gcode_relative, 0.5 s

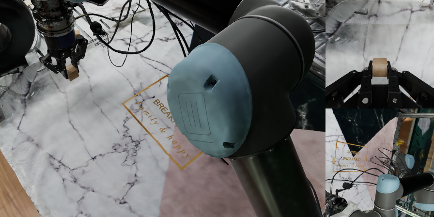R 761 176 57, 0 -1 -100, 8 -100 1, 30. Camera 140 395 728, 43 -41 -81, -65 -76 4

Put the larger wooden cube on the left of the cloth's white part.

G91 G1 X0.0 Y10.0 Z-6.2 A0.5 B-0.2 C0.5 S0.0
